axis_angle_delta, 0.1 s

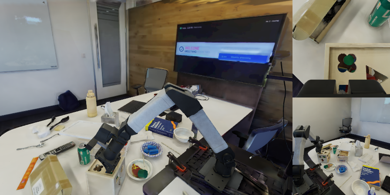R 360 330 136, 42 27 -87, 55 -84 0, 0. Camera -91 567 678, 66 -67 -34, -70 -71 4

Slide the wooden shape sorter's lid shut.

position: 0.3 0.2 1.6; rotation: 0.62 -0.79 0.00 1.7
